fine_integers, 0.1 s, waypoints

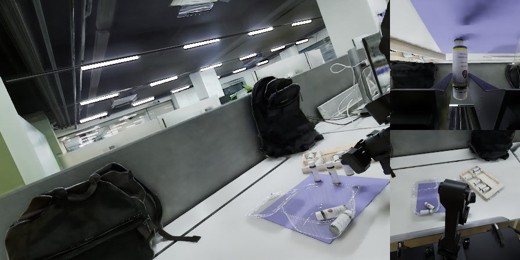R 329 -107 90, 90 -6 -43, 7 100 1, 21. Camera -24 583 398, 86 -51 -6, -49 -78 -38
32850,-10695,9045,745,20162,-356,2053

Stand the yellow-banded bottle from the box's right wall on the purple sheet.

32850,-10695,8045,652,20201,-354,1618
